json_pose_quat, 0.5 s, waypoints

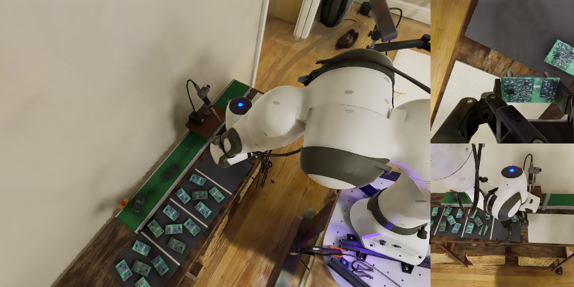R 516 -65 79, 5 -16 -99, 92 39 -1, 61. Camera 311 430 993, 27 -43 -86, -85 -53 0
{"arm": {"position": [0.516, -0.065, 0.079], "rotation": [0.067, 0.552, 0.830, -0.051], "gripper": 0.061}}

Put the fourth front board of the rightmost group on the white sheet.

{"arm": {"position": [0.527, -0.242, 0.086], "rotation": [0.081, 0.255, 0.963, -0.023], "gripper": 0.021}}
